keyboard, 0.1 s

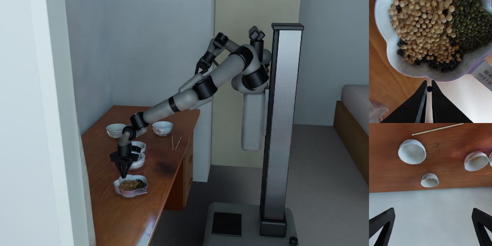R 66 475 2040, -56 83 0, -12 -8 -99, 89. L -248 758 1454, -6 99 -12, 93 1 -37, 5. Camera 845, 0 34 94, 100 0 0

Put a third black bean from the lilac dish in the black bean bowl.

L> d2 r1 w16 x4
